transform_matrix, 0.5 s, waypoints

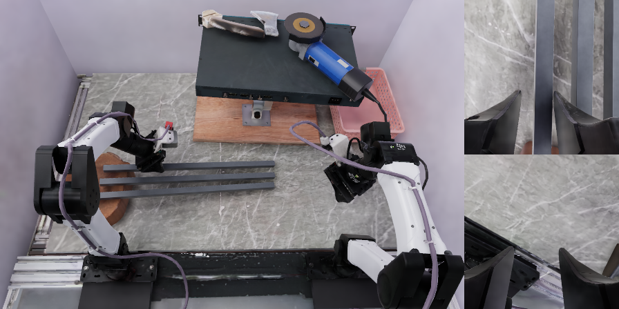R 166 -303 149, 26 20 -95, 59 -81 -1, 49. L 295 211 82, 8 -66 -75, -99 -14 2, 36. Camera -210 21 958, 52 -2 -85, -2 -100 2
right matrix: 0.765 0.589 0.260 0.166 0.555 -0.808 0.196 -0.303 0.325 -0.005 -0.946 0.149; gripper: 0.049
left matrix: 0.123 -0.989 0.076 0.295 -0.742 -0.143 -0.655 0.211 0.659 0.024 -0.752 0.082; gripper: 0.036

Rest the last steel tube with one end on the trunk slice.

right matrix: 0.766 0.589 0.259 0.166 0.555 -0.808 0.196 -0.303 0.325 -0.006 -0.946 0.149; gripper: 0.048
left matrix: 0.332 -0.867 0.371 0.292 -0.563 -0.498 -0.660 0.207 0.757 0.010 -0.653 0.193
